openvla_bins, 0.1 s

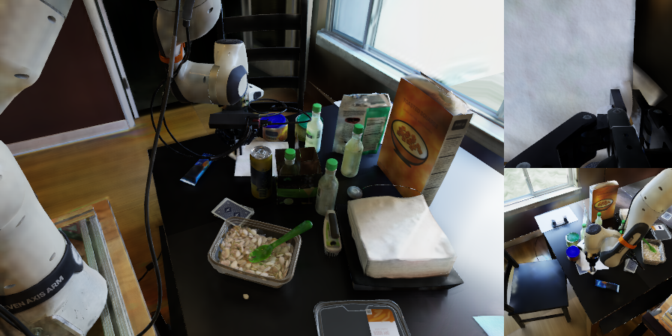R -44 -57 1010, 4 76 65, -100 -1 7, 9. Camera 635, -4 -76 -65

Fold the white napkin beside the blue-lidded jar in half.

128 121 122 128 128 128 0
